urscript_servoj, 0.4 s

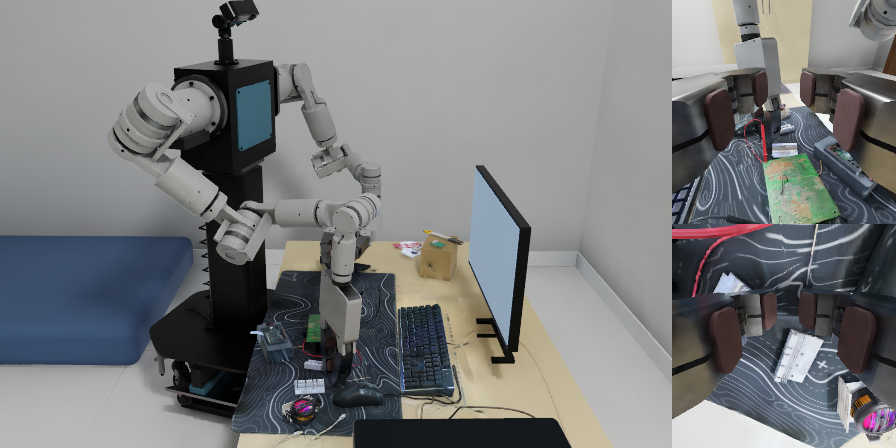R joints 134 -111 -65 -65 151 -107 124, 445 -322 16, -9 7 -99, 67 -73 -11, 34. L joints -101 -65 148 -101 -110 29 90, 375 -120 258, 8 -99 -8, -100 -7 -4, 46. Camera 940 -1678 962, -32 88 -34, 94 34 0
servoj([2.3358, -1.9328, -1.1365, -1.1346, 2.6349, -1.8639, 2.1666]) # right
rq_move(169) # right
servoj([-1.7631, -1.1426, 2.5874, -1.7653, -1.9125, 0.5010, 1.5707]) # left
rq_move(140) # left

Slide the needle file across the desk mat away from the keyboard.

servoj([2.3422, -1.9140, -1.2029, -1.0988, 2.6594, -1.8794, 1.9575]) # right
rq_move(168) # right
servoj([-1.7599, -1.1436, 2.5865, -1.7635, -1.9119, 0.5043, 1.5759]) # left
rq_move(142) # left
